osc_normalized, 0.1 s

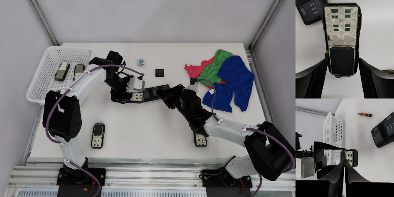R 326 -25 172, 84 48 -26, -4 -42 -91, 0. L 341 136 108, 1 -47 -88, -100 8 -5, 55. Camera -171 11 964, 50 2 -86, 1 -100 -1

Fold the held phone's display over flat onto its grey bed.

[-0.005, -0.021, -0.001, 0.000, 0.000, 0.000, 1.00, -0.021, 0.012, -0.053, 0.016, -0.038, -0.001, 0.06]
